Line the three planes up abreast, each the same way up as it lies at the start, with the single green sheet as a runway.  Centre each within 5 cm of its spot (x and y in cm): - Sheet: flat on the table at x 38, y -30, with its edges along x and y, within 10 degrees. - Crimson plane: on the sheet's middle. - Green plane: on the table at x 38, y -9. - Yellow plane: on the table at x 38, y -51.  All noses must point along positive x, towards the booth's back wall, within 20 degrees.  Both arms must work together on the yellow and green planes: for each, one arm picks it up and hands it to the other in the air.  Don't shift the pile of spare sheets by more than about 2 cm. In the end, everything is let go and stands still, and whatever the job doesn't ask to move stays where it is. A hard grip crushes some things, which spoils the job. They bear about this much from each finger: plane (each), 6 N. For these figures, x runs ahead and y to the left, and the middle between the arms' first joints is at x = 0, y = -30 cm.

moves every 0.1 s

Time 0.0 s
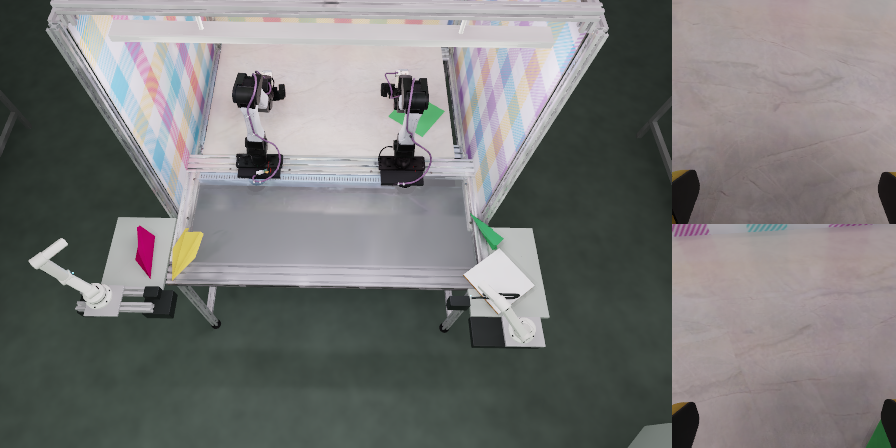C563 R572905639491547588600507507094 L428911639500550587600494504094

R501499499498501500460 L497497495499498499460
R502499498497502501460 L494495490497497498460
R504497496494505502469 L488490480494493496460
R506492496492507503489 L483484472493490493469
R508486497491510503494 L478486464491487491478
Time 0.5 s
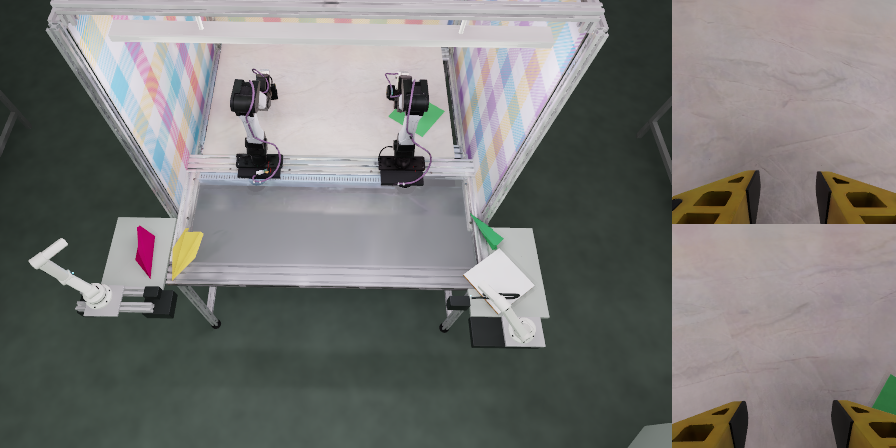C563 R572907636492554584600509503044 L425905635498551586599491508028

R510484499490511504500 L475494458488485490493
R510487496488512504500 L476503452485485489500
R510492492486512504500 L477507450483485488500
R510493490485512504500 L478508448483485488500
R510492490485512503500 L479509448484485487500
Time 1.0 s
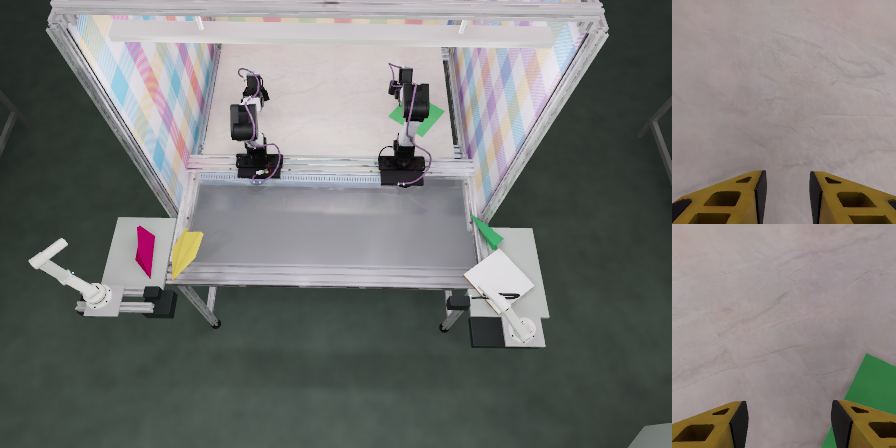C563 R575904635499565576599513490044 L414900620487561578594483529024

R510491489485512503500 L481507450485486487500
R510490489485513503500 L483504451486486487500
R510490487485513503500 L485502452487486487500
R511489487486513503500 L486498454488485488500
R511489486485513502500 L486495456489484488500
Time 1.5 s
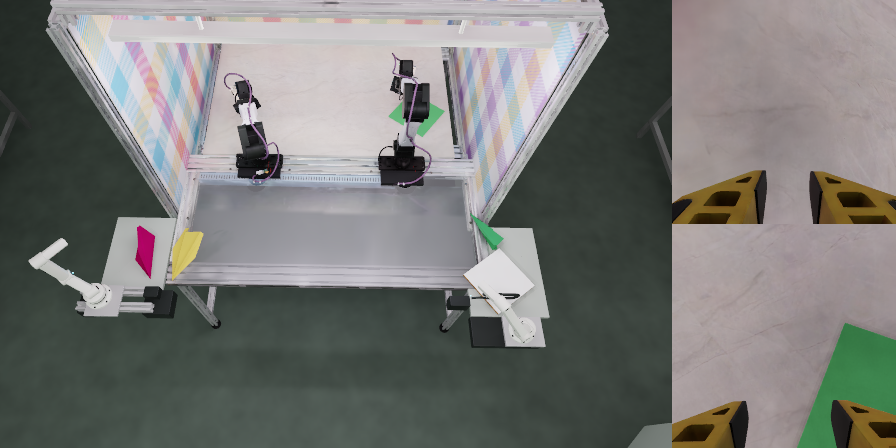C563 R577902632504578563596515476044 L405902603480574565583478551024

R512490486485513502500 L487494456490484489500
R512491486484513502500 L487495455490483490500
R512494485483513502500 L489495454490483490500
R513498483482513502500 L490495454490483490500
R514499482481514502500 L490494455490483491500
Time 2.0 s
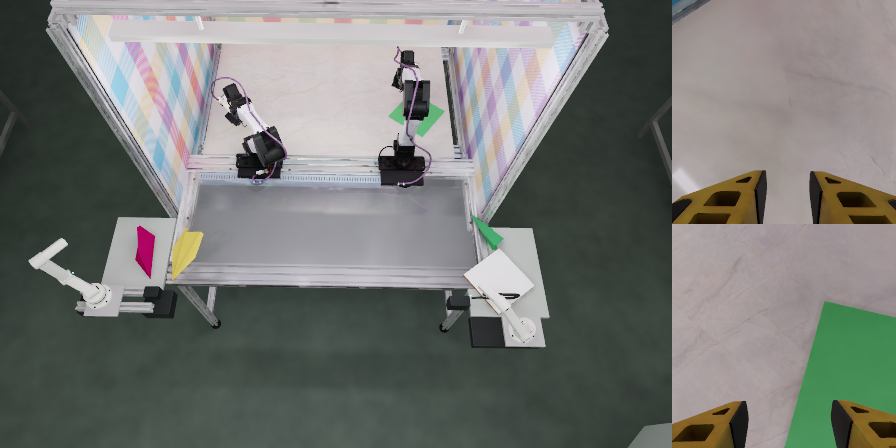C563 R579898630506587549592514463044 L396901586473583548564478574024

R514498481481514502500 L492494455490483492500
R514497482482514501500 L493494455490484493500
R513496481482513501500 L494493455490484493500
R513496480481513501500 L494493455491484493500
R513495480481513501500 L494492456491484494500
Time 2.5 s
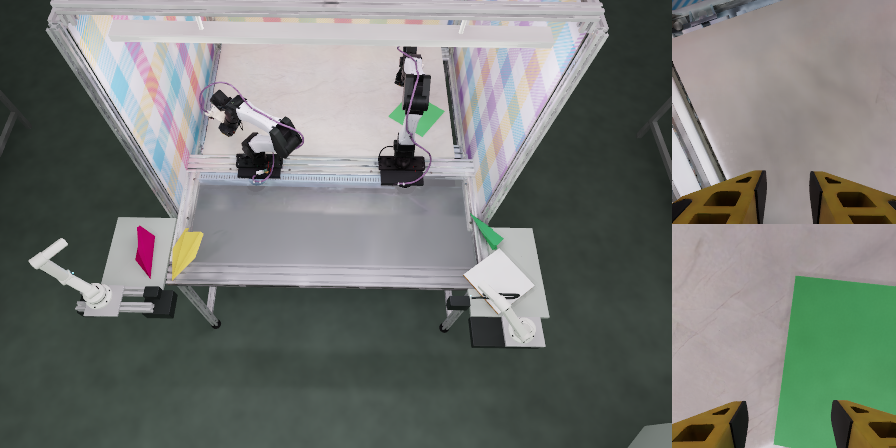C563 R582897627508594533586510450044 L389900569467590529536484592024

R513496479482513501500 L495492457492484495500
R511497479483511500500 L496494458492485494500
R510497480485510500500 L495495458492485494500
R509497482487508499500 L495495458492485494500
R508497484489507499500 L495494459493486495500
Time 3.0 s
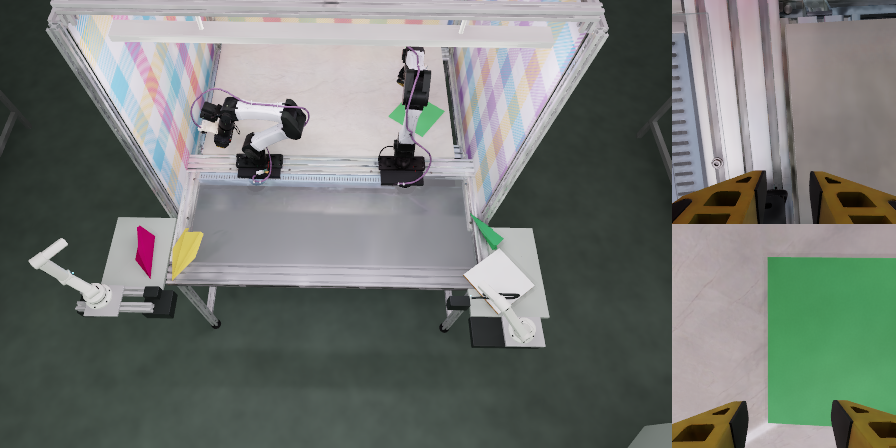C563 R584896624508598520581506441044 L384899551466594510506491599024

R507497487491506499500 L495494459493486496500
R506498489493505498500 L495494458494486496500
R506498490494504498500 L495493458494487497500
R506498491495503498500 L493492457494487497500
R506498491495503498500 L491491457494487499500
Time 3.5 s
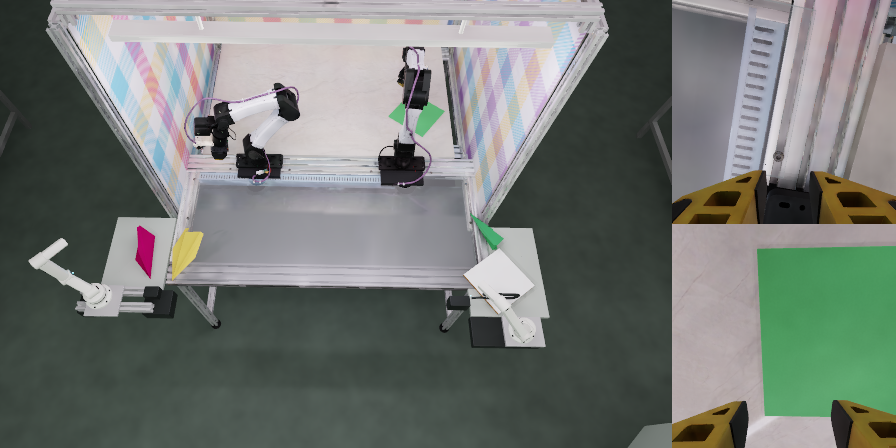C563 R585895623508598516579503439044 L382900534472596498480496598024

R505498493496502498500 L489491455494487500500
R504499495497502499500 L488491453494487501500
R502500496 L487490452494487502500
R501500498 L486490452494488503500
L486490451495488503500
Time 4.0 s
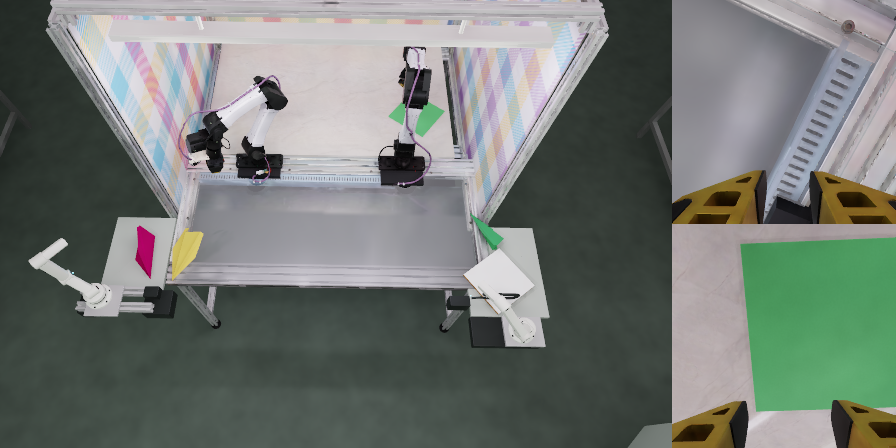C563 R586895621509599512578500437044 L378900518477597490459499591024

L486490451495488504500
L485489450495487504500
L485490451495488504500
L485490451496488503500
L486491450496487503500
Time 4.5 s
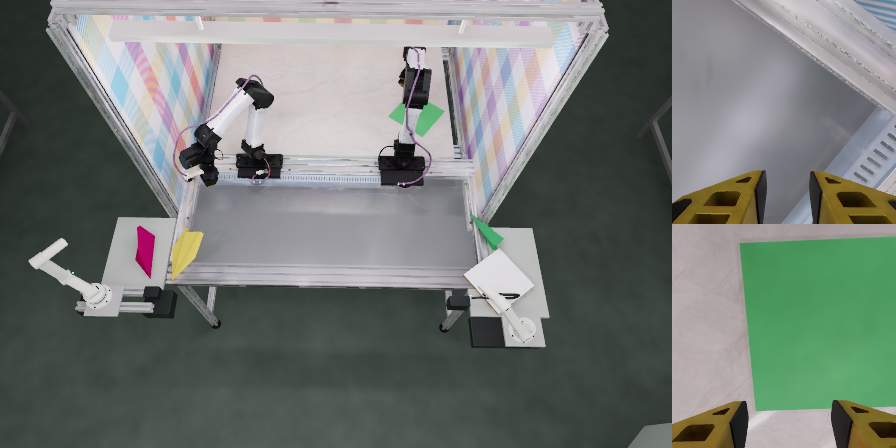C563 R586895621509599512578500437044 L374900500478596484443500582024

L487492450497486503500
L488492450497485503500
L488493450498484502500
L488493449498484502500
L489494449498484501500
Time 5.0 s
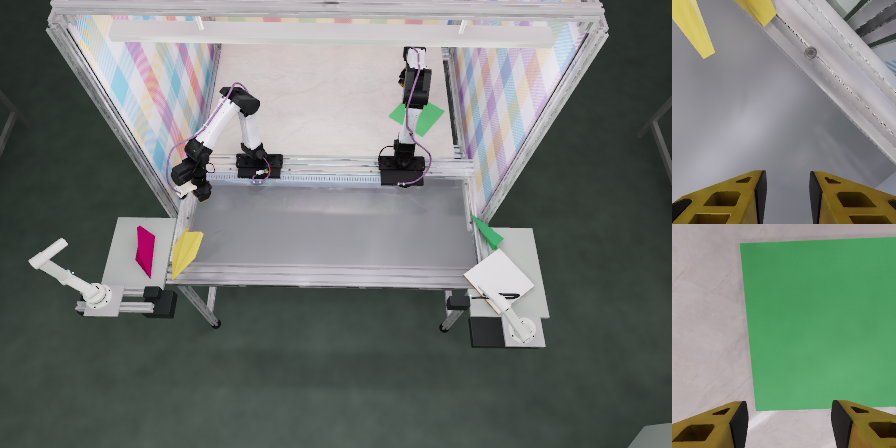C563 R586895621509599512578500437044 L369900482479596481430499572024

L490494450499483501500
L491495451499483500500
L492496452500483499500
L493497453500483499500
L494499455501482498500
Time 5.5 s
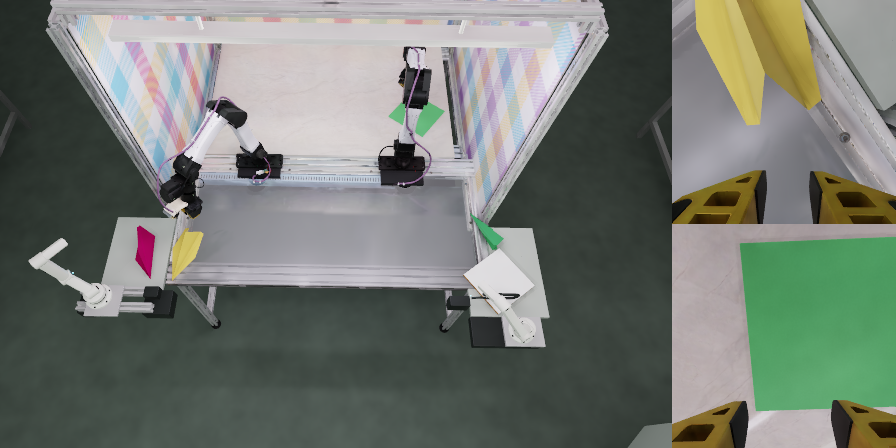C563 R586895621509599512578500437044 L362899463481595475419499558024

L497500458503482497500
L498502460504482496500
L499503463504483495500
L504504477504486495500
L506504482504487495500
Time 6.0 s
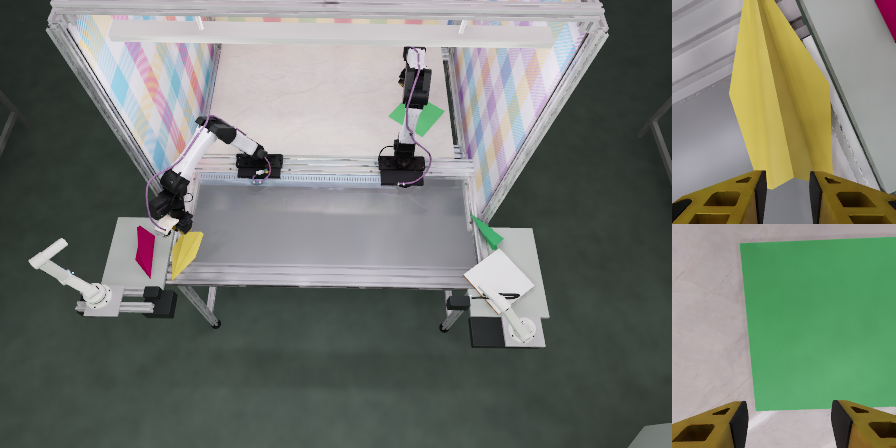C563 R586895621509599512578500437044 L357899446486595473410499544024

L507504485504488495500
L505504482504489495500
L506505485503491496500
L508506490504491496500
L509506493504492496500
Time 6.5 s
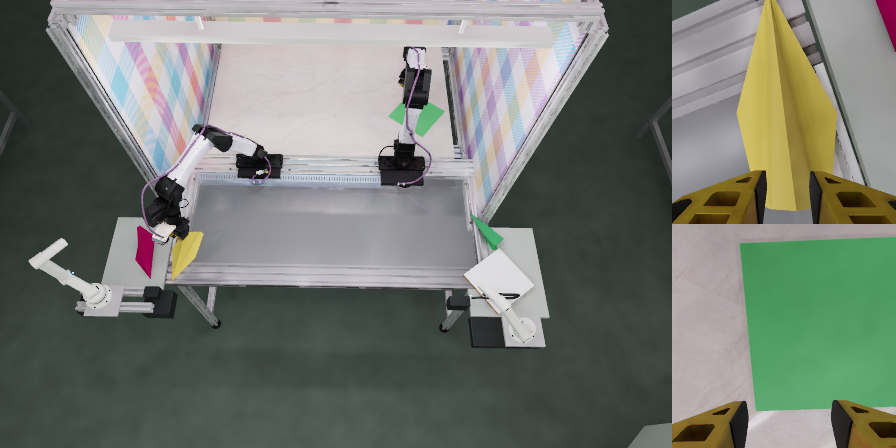C563 R586895621509599512578500437044 L355899440489595472407500536024

L508505492503493496500
L508505492503493496500
L509505494503494496500
L508505494503494496500
L509506494503494496500
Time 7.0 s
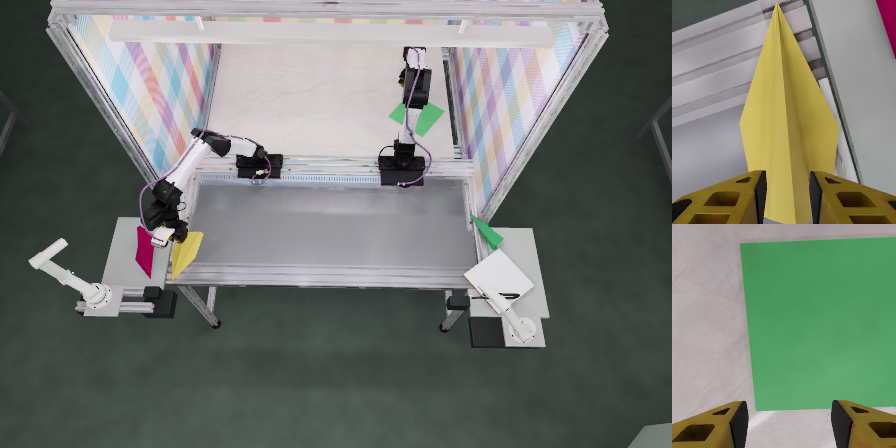C563 R586895621509599512578500437044 L354899436490595472405500533024

L508506495503494496500
L509506497503495496500
L510505500503496496500
L510505501503496496500
L510505501503496496500
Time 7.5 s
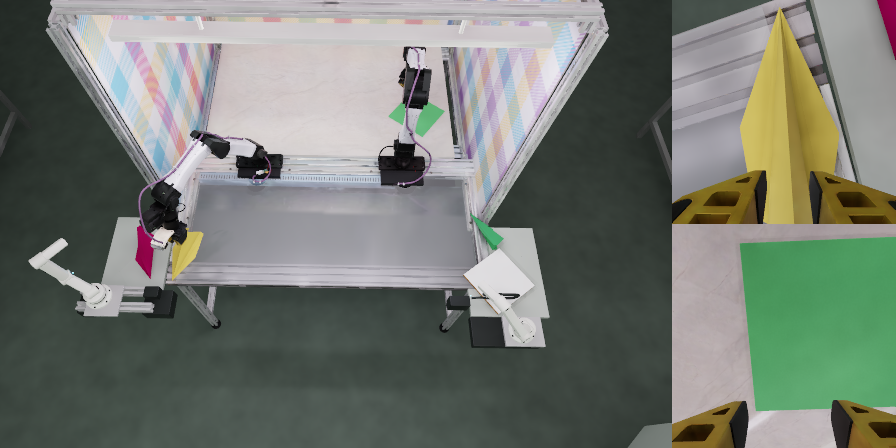C563 R586895621509599512578500437044 L354900435491596472405500531024

L510504500503496496500
L508504500502497497500
L506503501502498498500
L503502502
L501501501
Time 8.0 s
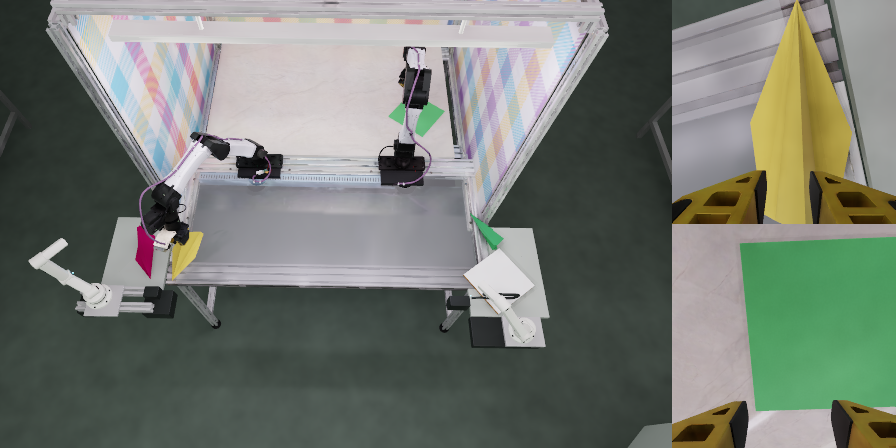C563 R586895621509599512578500437044 L356901435495596474404502528024

hold
hold
hold
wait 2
R498506502 L496502499500500500500
R495511503 L493505499501499499500
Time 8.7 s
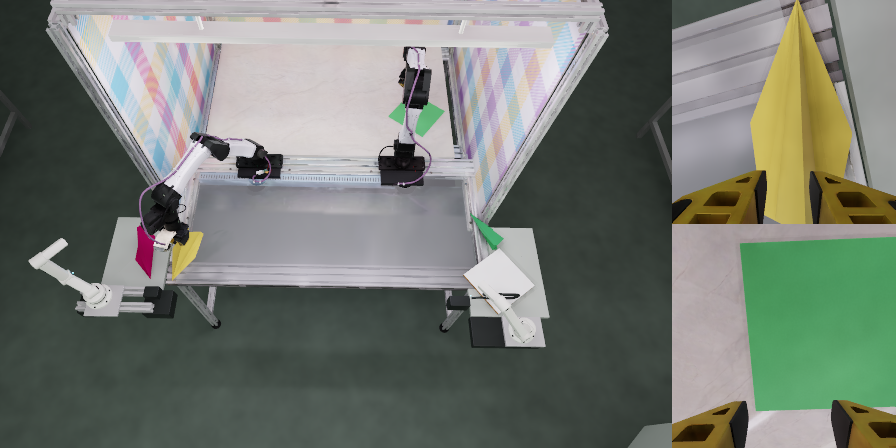C563 R586895621509599512578500437044 L356901435495596474404502527024

R491523506 L491515500503498498500
R487534507500499500500 L491525503505497497500
R483545506 L495533507507498495500
R482549505 L497536510508499495500
R484547506 L497530510507501495500
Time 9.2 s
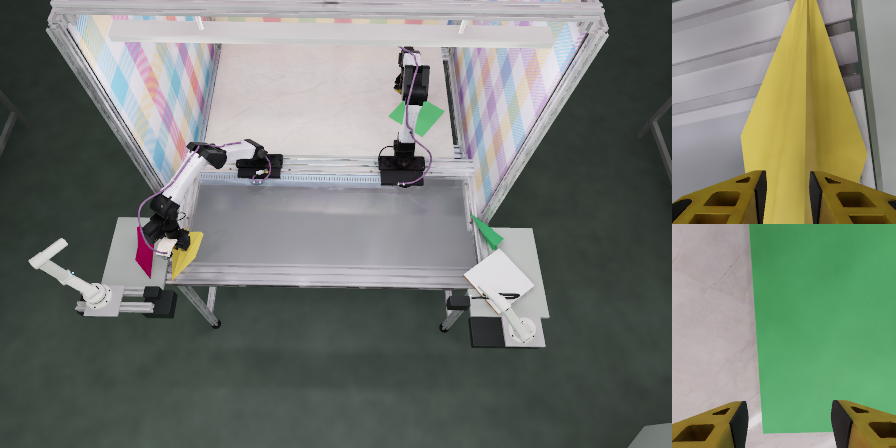C563 R582907623509599511579500439044 L356912434500598480403505524024

R487543505 L496522510505501496500
R490534504 L495514508503502498500
R493529503 L495511508503502498500
R495526502 L495511508503502498500
R496525499 L495513508503502498500
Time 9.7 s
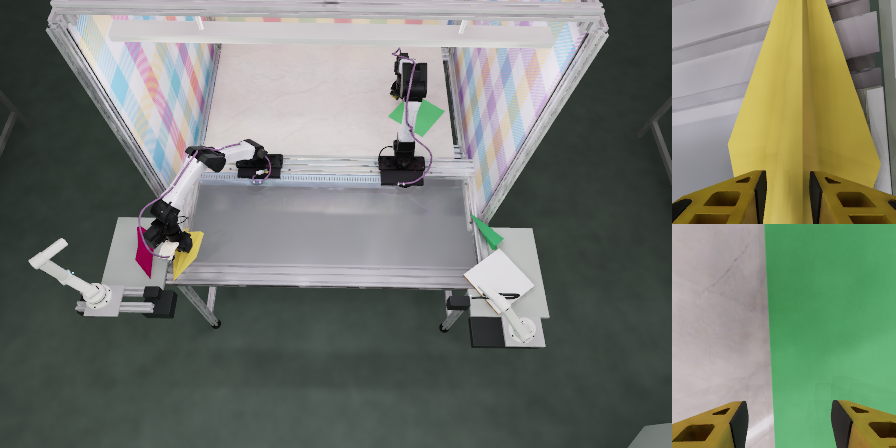C563 R579918625509599513579501438044 L356917434503599484403506524024

R497522497 L496511509503502498500
R497519496 L495509508502502498500
R497517496 L495509508502502498500
R497518494 L496511509503502498500
R497517493 L496511509503502498500
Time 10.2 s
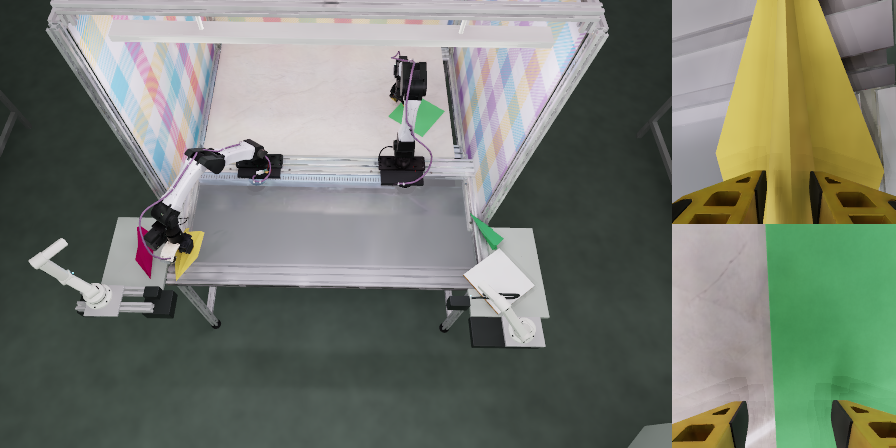C563 R579922626509599514578502438044 L357920435504599486403507524024

R497515493 L496512509503502498500
R497513493 L496512509503502498500
R497512493 L496510509503502498500
R497511492 L495508509502502498500
R497510491 L495507508502502499500
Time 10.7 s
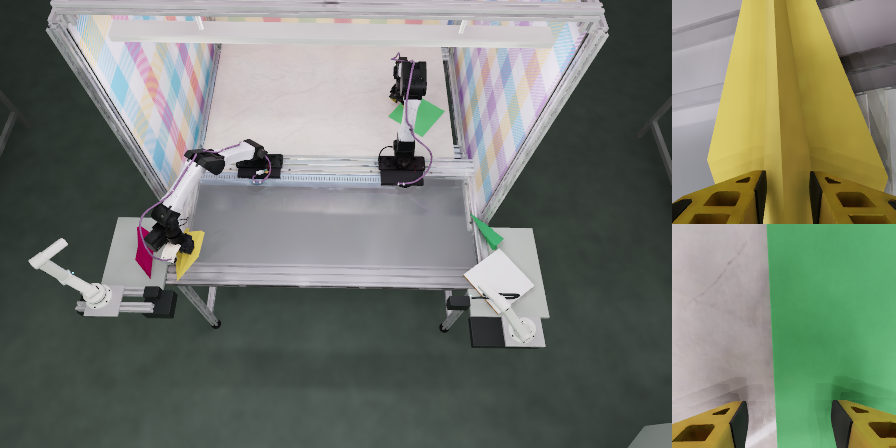C563 R579923626509599514578502438044 L357921435505599487403508524024

R497510491 L495507508502502499500
R497510491 L495507508502502499500
R498508492 L495507508502502499500
R498507492 L496507508
R498507492497500500500 L496506507
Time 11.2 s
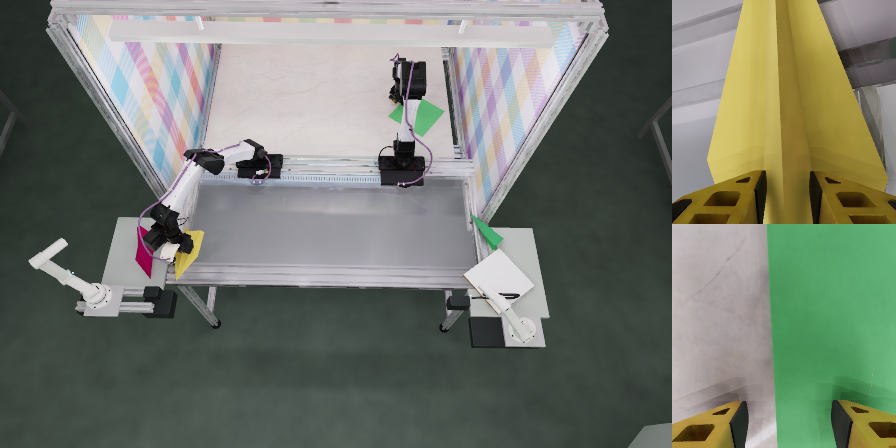C563 R579924626510598515578501438044 L356922436505599487404508525024

R498507492497500501500 L499506506
R498507492497500501500 L501506504
R498507492497500501500 L502505504
R498507492497500501500 L502505504
R498507492497500501500 L502505503
R498507492497500501460 L501499503
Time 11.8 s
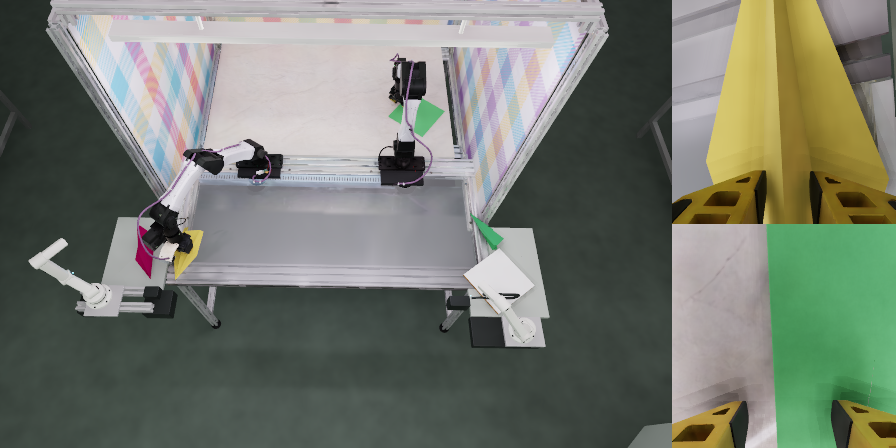C563 R579924625512598514578500438034 L355922436505599487404508526024

R498507492497500501460 L501493502
R494507495498499503476 L500485501501500500500
R498507491496500502492 L500479501
R498506491496500502492 L500475500
R499506491496500502492 L498472498
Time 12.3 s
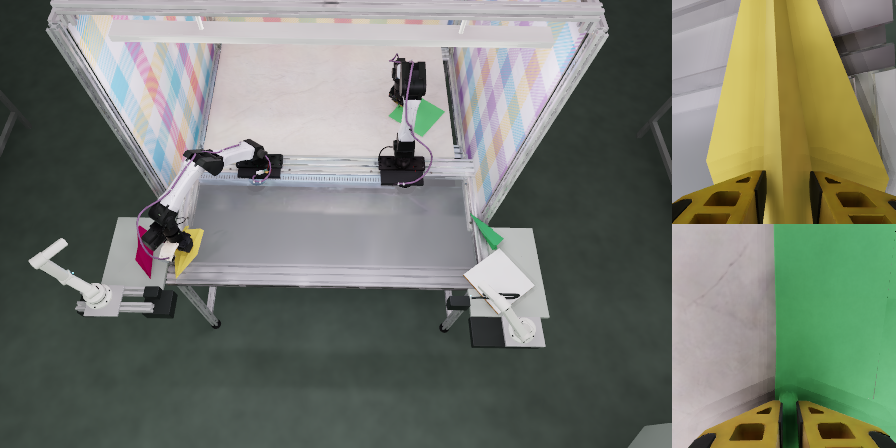C563 R579924626512598516578501438008 L356920437507599489404509526024

R499506491496500502492 L497473497
R499506491496500501492 L498476497498500501500
R499506492496500501492 L499477498
R499506491496500501492 L499477498
R499506491496500501492 L498475497497500502500
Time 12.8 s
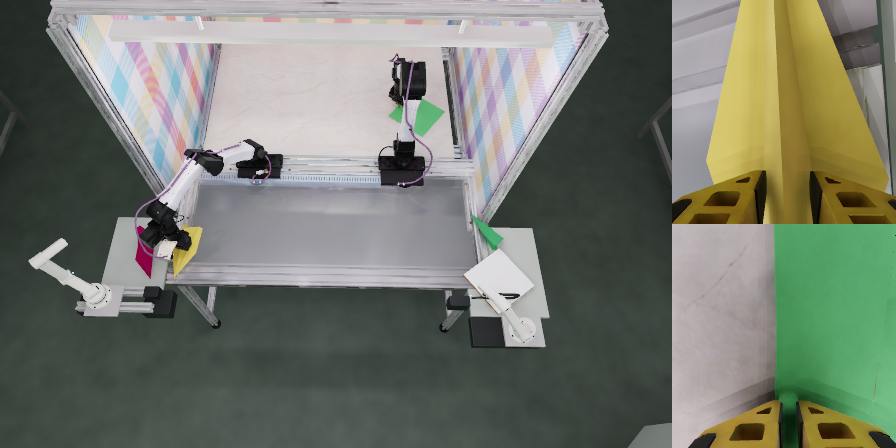C563 R579924626512598516578501438008 L356917437507599489404509526024

R499506491496499502492 L498476497497500502500
R499506491496500501492 L498478497497500502500
R499506492496500501492 L497478496497500502500
R499506491496500501492 L497478495496500502500
R499506491496500501492 L497479495496500502500
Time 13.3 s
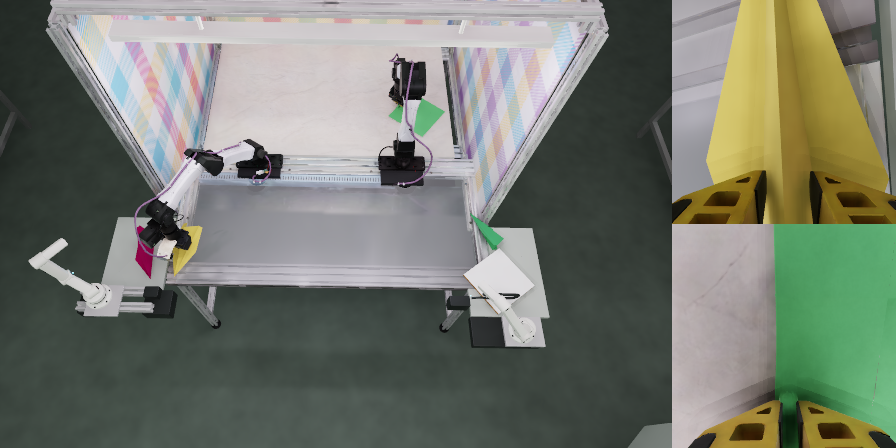C563 R579924626512598516578501438008 L356915437507599490404509526024

R499506491496499502492 L497481496497500502500
R499506491496500502492 L498483496497500502500
R499506491496500501492 L498486497497500502500
R499506491496499501492 L500492499
R499506491496499501492 L500493499
R499506491496500502492 L500493500
R499506491496500501492 L500493499
R499506491496500501492 L500493500
R499506491496499501492 L500493500
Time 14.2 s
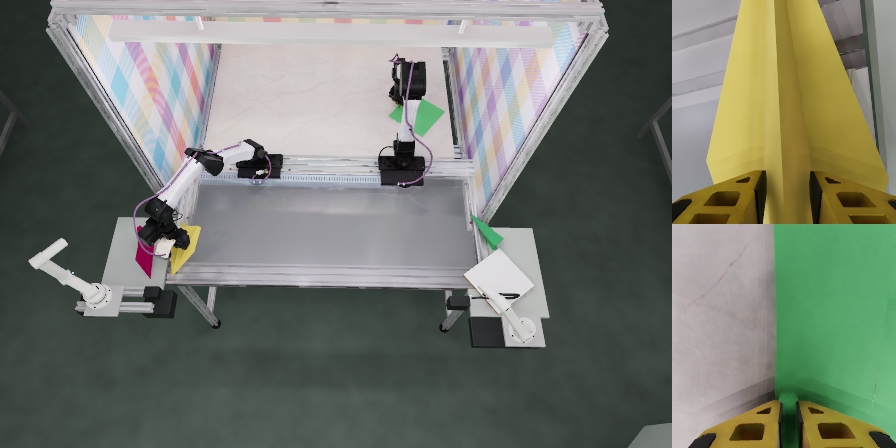C563 R579924626512598516578501438008 L355912436506599488404509526024

R499506491496499502492 L500494500
R499506491496500501492 L501496500
R499506491496500501492
R499506491496500501492 L501503500
R499506491496500501492 L500504499
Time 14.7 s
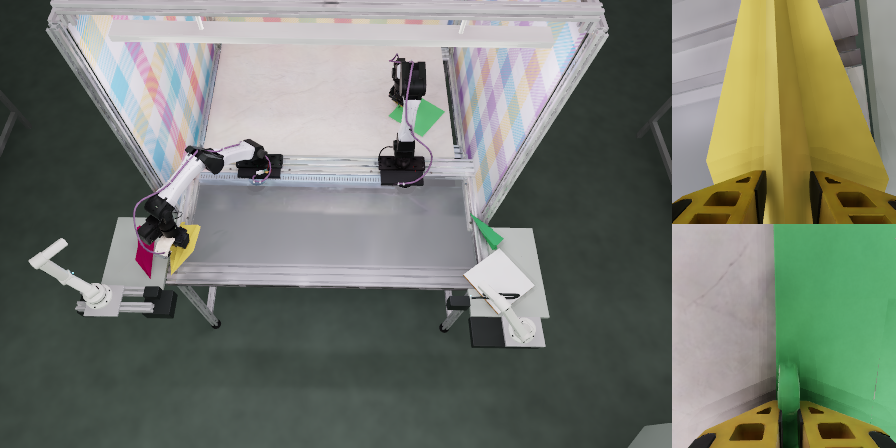C563 R579924626512598516578501438008 L355910437505599487404508526024

R499506491496500501492 L500503499
R499506492496500501492 L500503499
R499506491496500501492 L500503499
R499506491496500501492 L500502499
R499506491496499501492 L500502499
R499506491496500501492 L500502499
R499506491496500501492 L500502499
R497500492496499501492 L501499504
R495494493496499501492 L503497509500501500500
R486487498496497501492 L506490520500502501500
R476480502497495501492 L506479525498503503500
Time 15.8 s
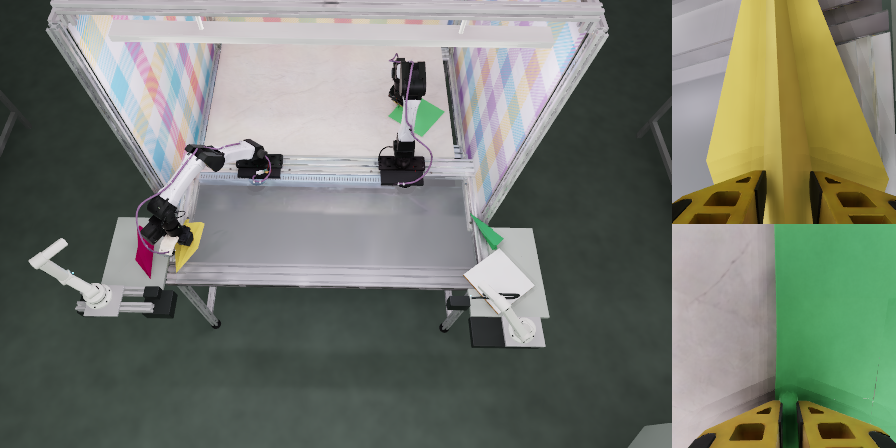C563 R577924626511598516579500439008 L359913442508599491404510526024

R464477506498492500492 L506471529496504505500
R460477512500492500492 L504470530494505507500
R460479515501492499492 L504476532495506507500
R461482515501493498492 L504481533496506507500
R462484514501493498492 L503485533496507506500
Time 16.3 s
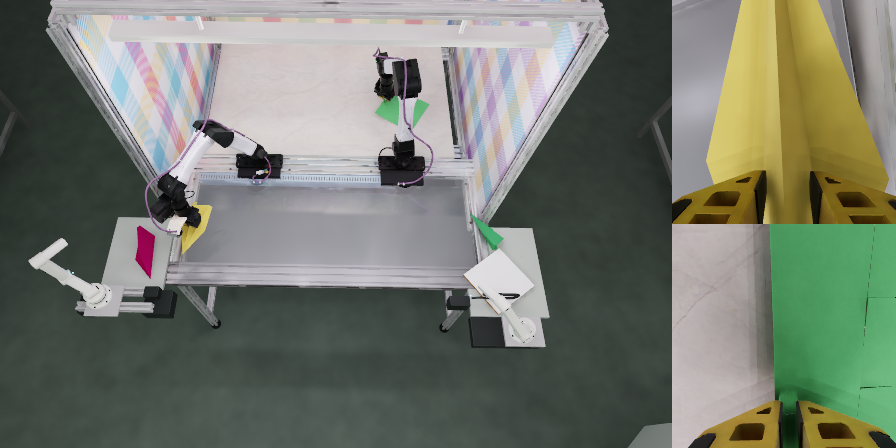C563 R560920630508598516587502450008 L366904457505599488405508529024

R462484514502494497492 L503486534496507506500
R463484513503494497492 L502486535496508506500
R463484513503494496492 L502486535496508506500
R464485512504494496492 L501487535496507506500
R464485513504494496492 L501489537496507506500
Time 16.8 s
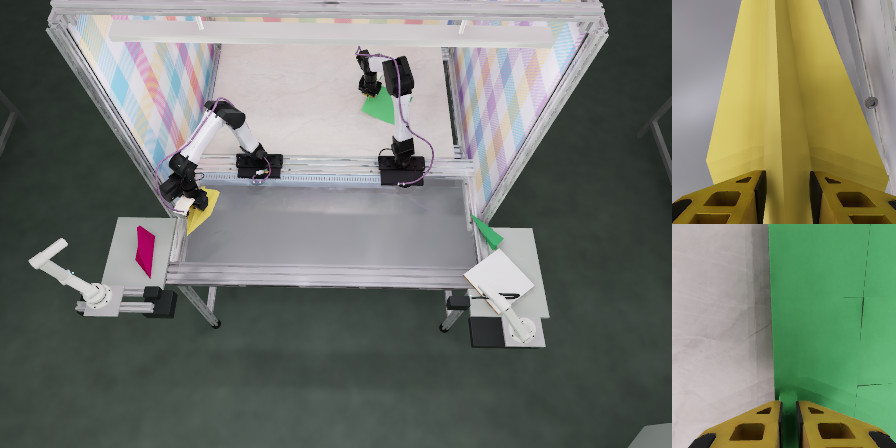C563 R541919634505598519592503460008 L371900474500599485406505535024

R464486512504494495492 L500490538496507506500
R464486512504494495492 L500491539497506505500
R464486511505494495492 L499492538497505505500
R464486509505494496492 L498494538497503504500
R464486508505495496492 L499496540498501504500
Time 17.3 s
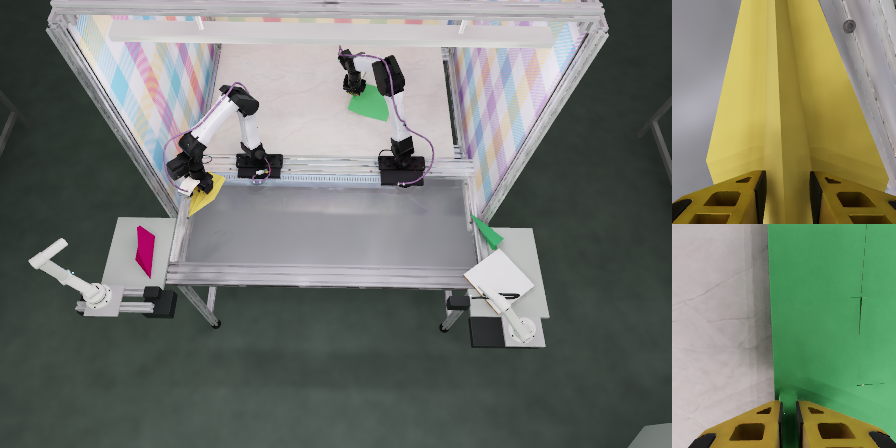C563 R523918637503598522596503471008 L373897491495598482410503543024

R463486509505495496492 L499497540498500503500
R463487507505494496492 L501498541498499502500
R463487506505494496492 L504499541
R464488504505494495492 L507500541498497500500
R463488504505494495492 L510500540498496499500
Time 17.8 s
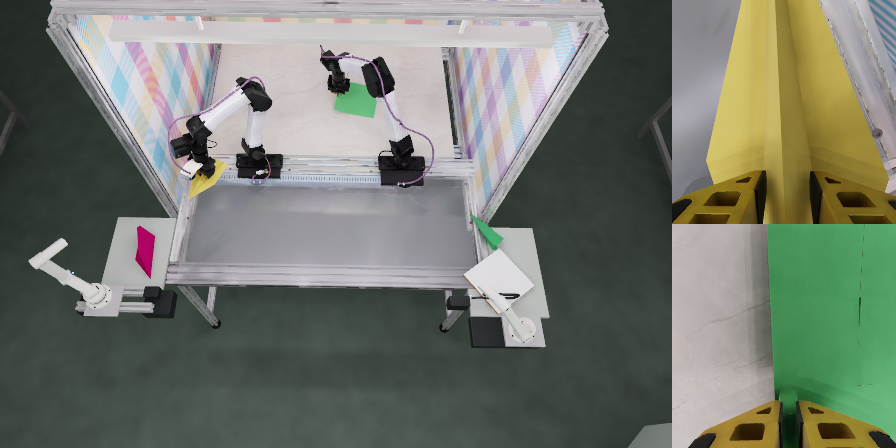C563 R505918638501597525598504481008 L372896509488597480412499548024

R463489502505494496492 L513501541498496498500
R464490501505494496492 L515501540498496497500
R465492499505494496492 L517502540498496497500
R464493499505494496492 L519502539498496497500
R465496497505494496492 L520503538499497497500
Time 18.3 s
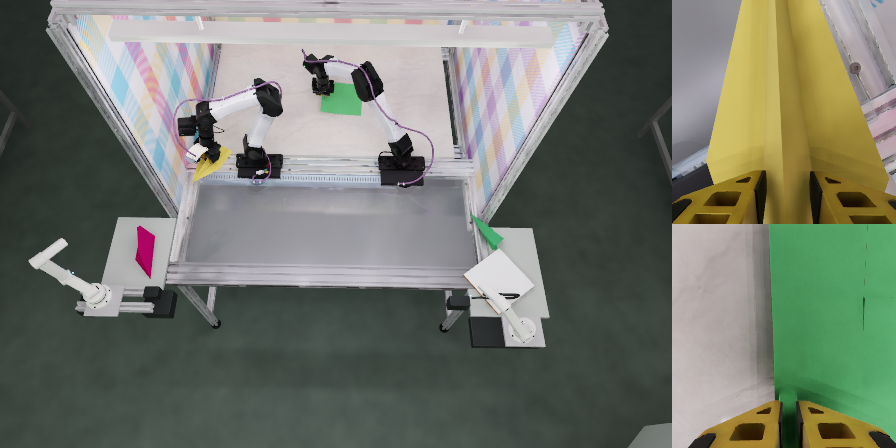C563 R487920636499596528600504492008 L375896527485597479415498552024

R465497495505493496492 L521503537499498497500
R472500495505494496492 L521503536500500497500
R477501497505495496492 L521503536501501496500
R486502500505497496492 L522503535501503496500
R491503503505498497492 L522503535502504495500
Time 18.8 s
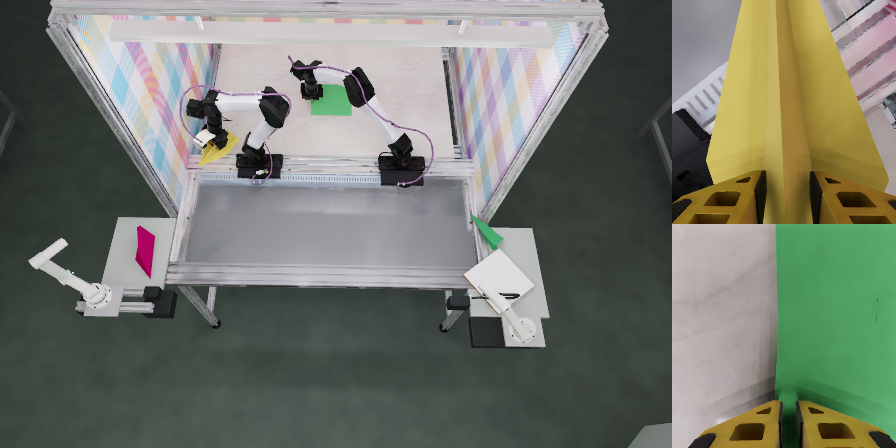C563 R476923633498595530600502499008 L380897545483597484421496561024

R495505503504499497492 L524503535502506494500
R496505502503499498492 L525503534503507494500
R497505502502499498522 L528503535504509493500
R497505502502499498522 L529502534504509492500
R497504502502499498517 L532502533503511492500
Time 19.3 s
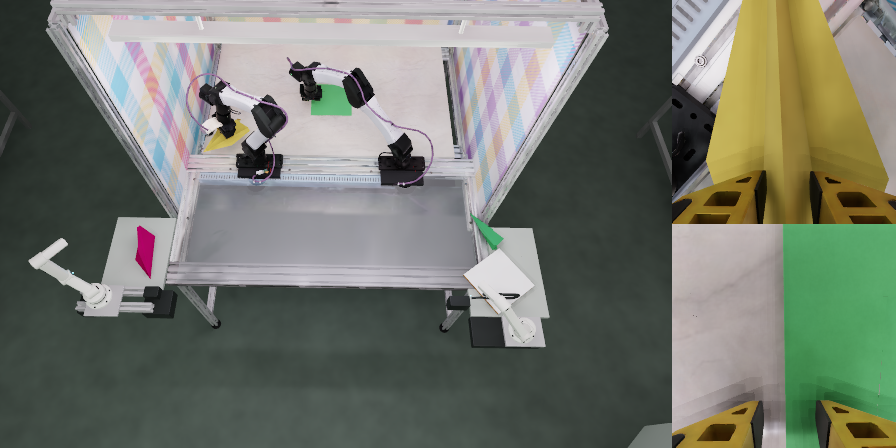C563 R475924633499595531600501500029 L387898561483598493434494575024

R498502503 L533501532502511492500
R498496503 L534500530500513492500
R499489503 L534499528499513492500
R500477503500496501500 L535498527498514494500
R502465502500493502500 L534495527498514495500
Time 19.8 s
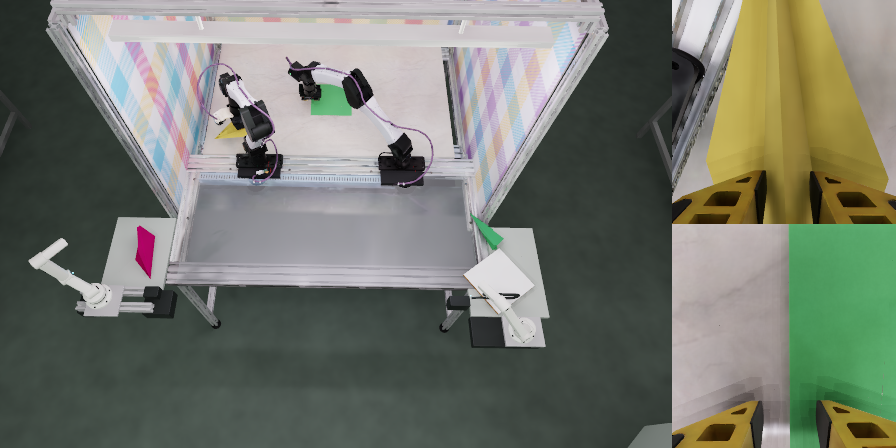C563 R474924633499595531600500501029 L401899574488599499456496590024

R505454500499487505500 L534493528499515497500
R507442499498481508500 L533492527499515498500
R508434497499476512500 L534493527498515499500
R508430500502474515500 L534493527499515499500
R507434499505473517489 L533493529499515500500
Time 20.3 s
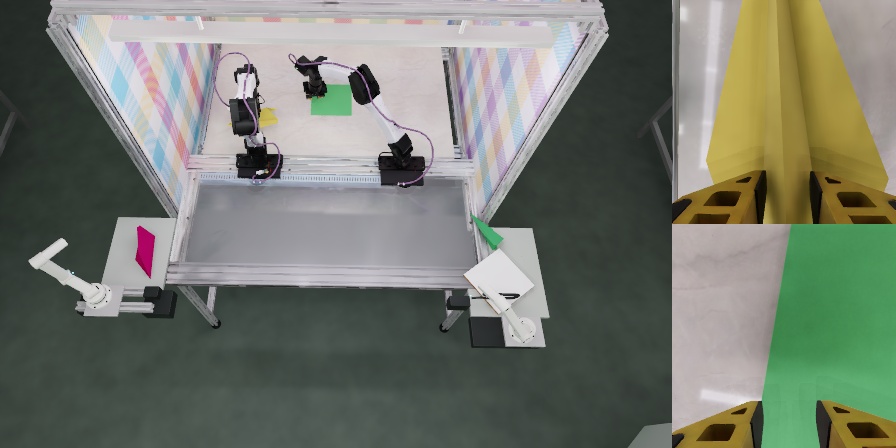C563 R479915629490597523598505521027 L415898584489599500482498598024

R501441499508472519489 L533494530500516501500
R497447496512471519493 L533495532501516501500
R494449496514471519500 L532496533501516502500
R493449495518472519500 L532496534502516503500
R491447496521473519500 L532496535502517503500
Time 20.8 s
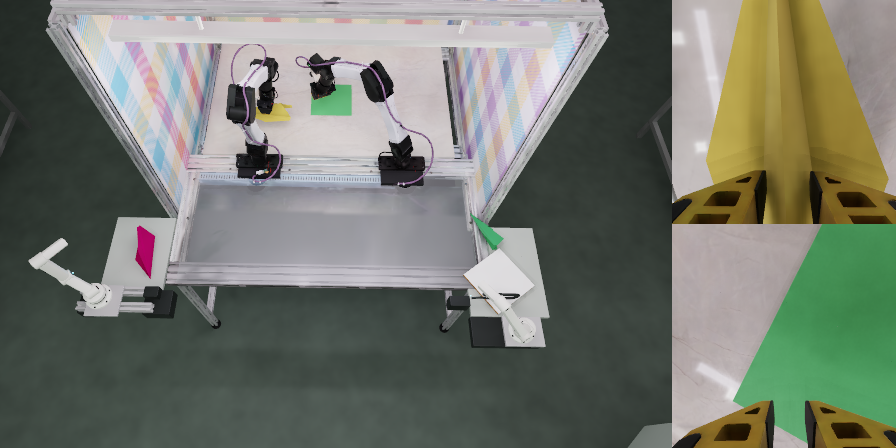C563 R484909622473594521586513550018 L430897594490599503508498600024

R491447495524474518500 L532497535502517504500
R489446495526475518500 L531498535502518505500
R488447493528476517500 L528498532502517505500
R486448491529477517500 L524498529501517505500
R484448488530477516500 L518498524501514505500
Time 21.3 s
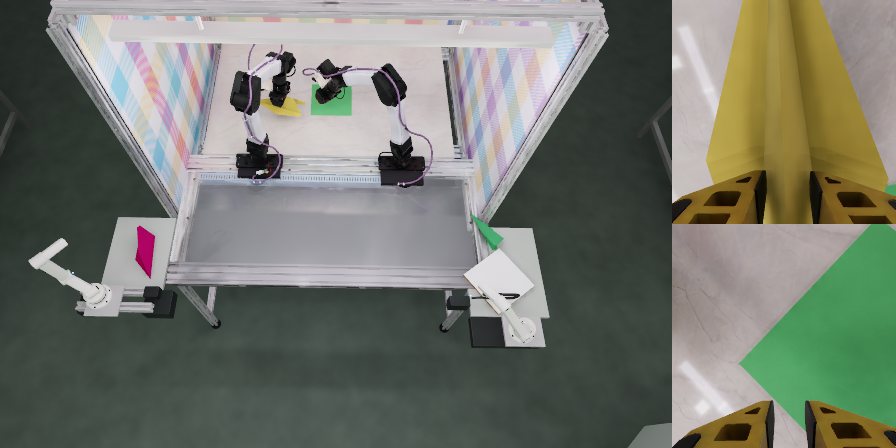C563 R486904616459586530569508572018 L443897605489599507528497596024

R483448488530477516500 L514499521501512505500
R484447489530477516500 L509499515501509505500
R486447490530477516500 L505499511500507504500
R487447489530477516500 L502499509500505504500
R486447487530477516500 L501499508500504503500
